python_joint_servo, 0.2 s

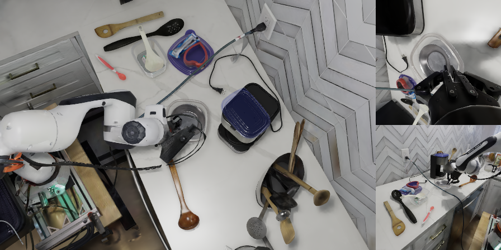R joints 26 -13 -47 -149 17 163 -139, 499 -164 49, 44 7 -90, -88 -16 -44, 13. Camera 322 -525 1366, 16 25 -95, 84 -54 0
arm.servo_j([0.454, -0.233, -0.815, -2.605, 0.301, 2.850, -2.417])
arm.gripper.move(0.013)

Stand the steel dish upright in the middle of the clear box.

arm.servo_j([0.291, -0.312, -0.677, -2.582, 0.115, 2.707, -2.256])
arm.gripper.move(0.053)
